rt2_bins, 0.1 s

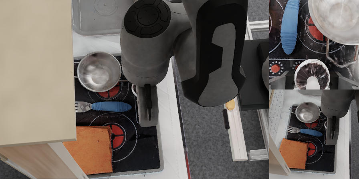R 328 -11 24, 0 0 -100, -3 -100 0, 44. Camera 382 299 806, -4 -37 -93, -99 11 0

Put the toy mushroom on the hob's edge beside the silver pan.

0 128 128 128 128 128 129 47
